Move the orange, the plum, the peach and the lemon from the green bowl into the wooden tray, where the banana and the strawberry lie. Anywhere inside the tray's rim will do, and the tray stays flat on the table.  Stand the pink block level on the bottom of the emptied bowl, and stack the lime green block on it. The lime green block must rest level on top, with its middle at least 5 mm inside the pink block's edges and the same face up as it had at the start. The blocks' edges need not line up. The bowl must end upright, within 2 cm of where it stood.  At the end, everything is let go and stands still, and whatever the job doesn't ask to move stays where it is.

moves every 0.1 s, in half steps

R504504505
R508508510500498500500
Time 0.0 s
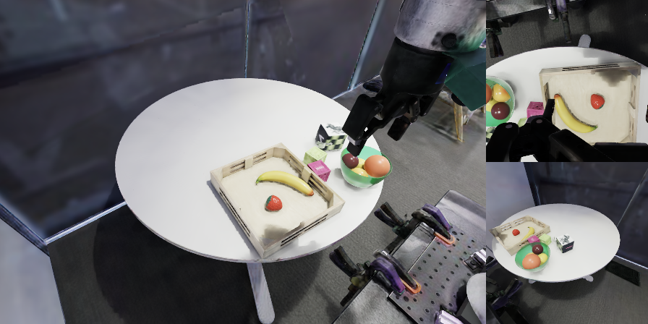C545 R554570327500600503410501456088e648476254

R526524529500492500500
R541538547500486500500
R554550565500482500500
R559556574501478502500
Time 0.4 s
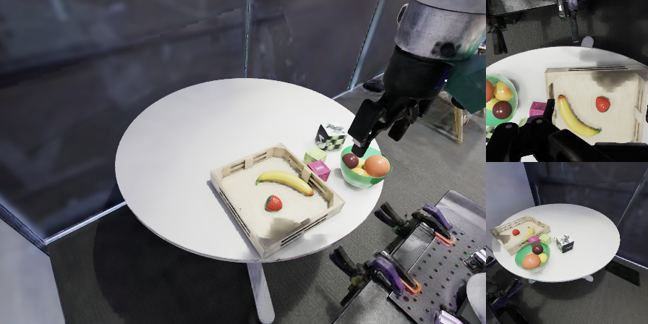C545 R559575331500600502413501451088e648476256

R560558576501476502500
R559556574503474501500
R559556572502472499500
R558556570502470499500
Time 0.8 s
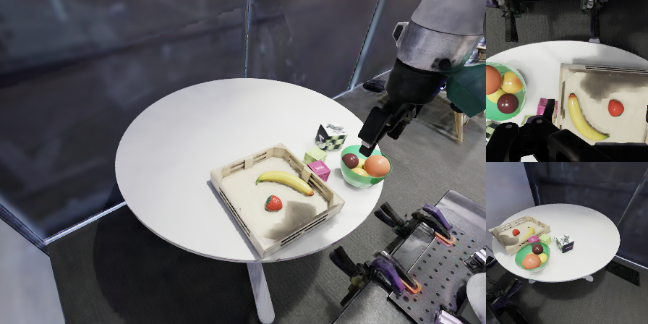C545 R568583341500600501419501441088e646474260

R558556570502468499500
R559556572501466502500
R559556574501466502500
R559556574500466500500
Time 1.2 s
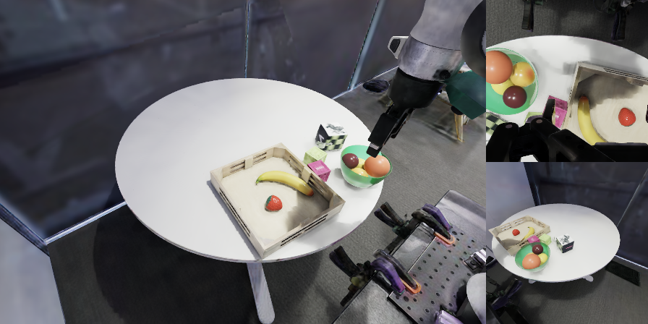C545 R576591350499600501429500429088e643472266

R559558574502466499500
R559558572502466499500
R559558572502466499500
R559558572502466499500
